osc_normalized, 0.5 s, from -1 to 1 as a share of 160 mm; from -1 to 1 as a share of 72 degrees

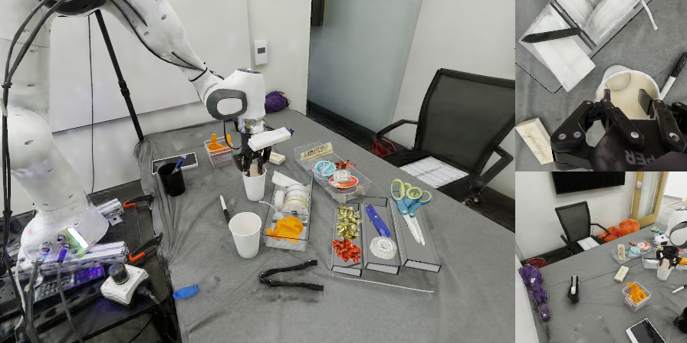R 546 -38 98, -3 -2 -100, -99 -15 4, 49. Camera 250 -729 623, 34 75 -57, 89 -44 -6

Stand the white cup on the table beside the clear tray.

[0.001, 0.000, 0.007, 0.002, 0.000, -0.002, 0.06]
